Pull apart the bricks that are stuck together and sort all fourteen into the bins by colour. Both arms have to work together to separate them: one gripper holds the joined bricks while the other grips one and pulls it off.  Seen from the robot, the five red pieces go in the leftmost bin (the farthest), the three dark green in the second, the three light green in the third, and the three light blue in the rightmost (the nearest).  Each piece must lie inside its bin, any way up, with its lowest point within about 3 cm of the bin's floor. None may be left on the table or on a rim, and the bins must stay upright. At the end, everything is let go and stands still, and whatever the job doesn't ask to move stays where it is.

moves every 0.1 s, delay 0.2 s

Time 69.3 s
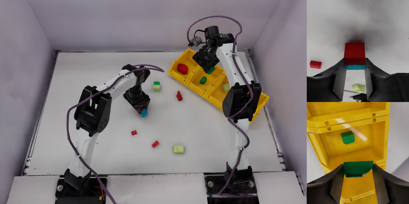C559 R570700421493591541571476566047 L491733374501600500575499567031

R504506489494498501490 L498504501
R503507488494498501490 L498504501
R504507488494498501490 L498504500
R504507488494498501490 L499504500
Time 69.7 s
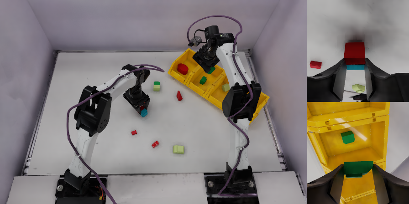C559 R570699421493591541571476566047 L491733374501600501574499567031

R504507488494498501490 L500503500
R504507488494498501490 L500503499
R504507488494498501490 L500503499
R504506489494499501490 L500503499
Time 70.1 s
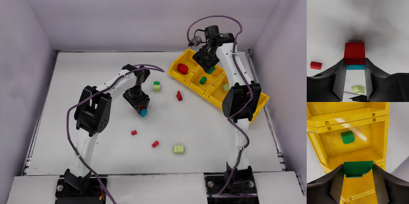C559 R570699421493591541570476567047 L490733374500600501574499567031

R503504490495499501490 L500503499
R502501493497500501490 L500503499
R500500496 L500503499
R500500496 L501503499
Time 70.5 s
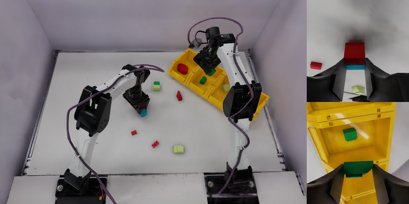C559 R571701420492593537570479568047 L490733374499600501574499567031

R500500496 L501503499
R500500497 L501503499
R500499497 L501503499
R500499497 L501503499
R500499497 L501503499
R500499497 L501503499
R500502499503500501490 L501503499499501501528
R500506501506500502490 L501503499499501501528
R500517500506500502490 L495508504498499501527
R500515506509500502490 L490513510496498501500
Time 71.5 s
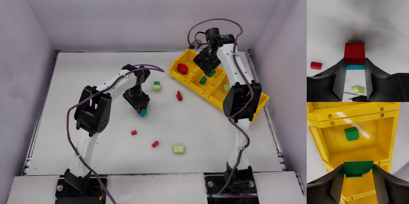C559 R571704418492594534570481569047 L490733374499600502574500567044

R499515510509500502490 L488514513497497500500
R499518511507500501490 L489513515498497499500
R499515510506500501490 L490506510499498499460
R499513508504500501490 L496501508500499498460
